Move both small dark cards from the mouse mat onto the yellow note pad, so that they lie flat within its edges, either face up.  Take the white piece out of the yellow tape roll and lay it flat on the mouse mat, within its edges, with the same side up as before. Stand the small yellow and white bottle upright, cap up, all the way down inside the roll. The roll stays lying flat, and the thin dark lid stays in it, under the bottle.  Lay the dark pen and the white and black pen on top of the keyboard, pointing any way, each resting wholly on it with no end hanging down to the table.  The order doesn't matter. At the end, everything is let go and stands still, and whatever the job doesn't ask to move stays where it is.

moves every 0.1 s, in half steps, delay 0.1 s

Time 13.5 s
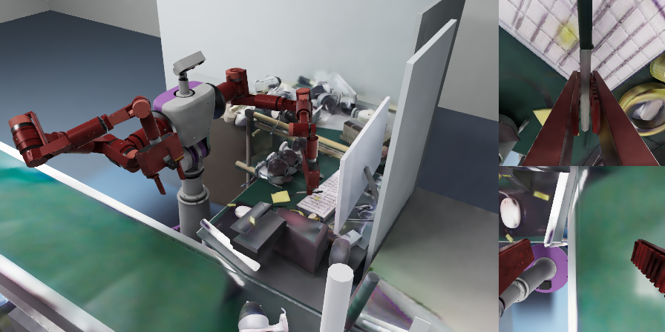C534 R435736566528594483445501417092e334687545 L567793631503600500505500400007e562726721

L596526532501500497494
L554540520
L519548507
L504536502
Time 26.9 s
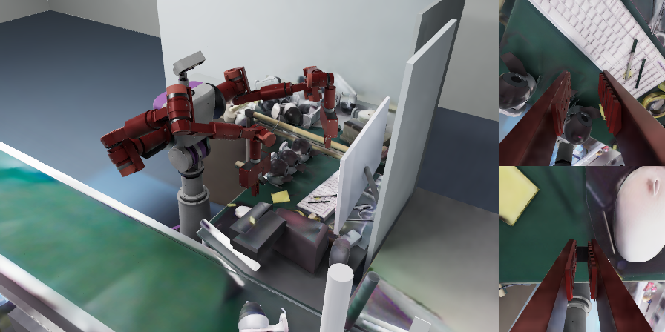C534 R510793630501600499439500421009e446678578 L585757669505600501505500400024e573712752

R619504541501544502492
R599526537501538502492e566580552
R579548532500530500492e558588541
R540558517500516500492
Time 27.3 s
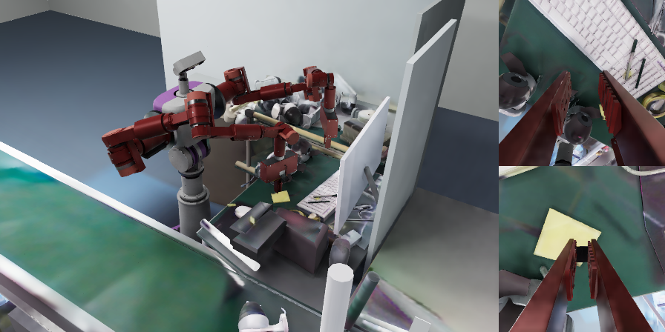C534 R533796637500600499417500444009e460690591 L585757669505600501505500400024e573712752

R513556508
R501538502
R498522501e508532487
R500510500e506524487
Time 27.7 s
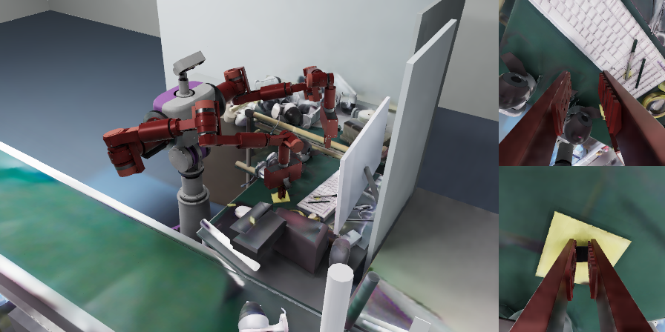C534 R536805639500600499415499447009e464699593 L585757669505600501505500400024e573712752

R500504500
hold
hold
R500500500500500500517
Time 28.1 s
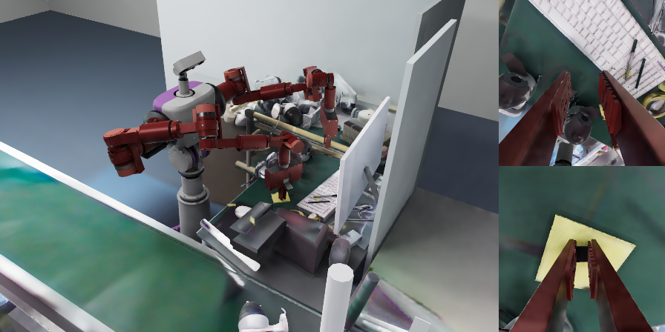C534 R536806639500600499415500447009e465701591 L585757669505600501505500400024e573712752

R500500500500500500517
R500500500500500500508
hold
hold
